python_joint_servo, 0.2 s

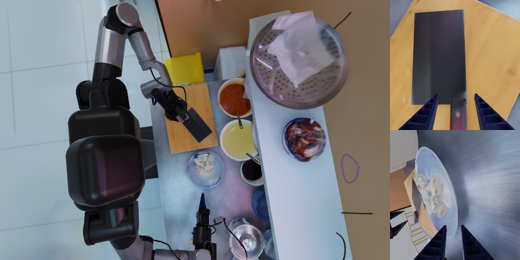R joints -3 -49 -9 -83 -105 86 -89, 294 -279 63, 23 79 -57, -21 -53 -82, 21. L joints -34 89 -58 -149 46 47 65, 239 153 93, 27 -41 -87, -85 -52 -2, 50. Camera 285 2 1072, 1 8 -100, 99 -14 0
right.servo_j([-0.047, -0.850, -0.159, -1.446, -1.834, 1.502, -1.551])
right.gripper.move(0.021)
left.servo_j([-0.601, 1.547, -1.005, -2.600, 0.799, 0.828, 1.140])
left.gripper.move(0.050)

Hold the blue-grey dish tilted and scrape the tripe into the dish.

right.servo_j([-0.040, -0.858, -0.169, -1.443, -1.842, 1.511, -1.553])
right.gripper.move(0.022)
left.servo_j([-0.620, 1.540, -0.995, -2.605, 0.817, 0.847, 1.138])
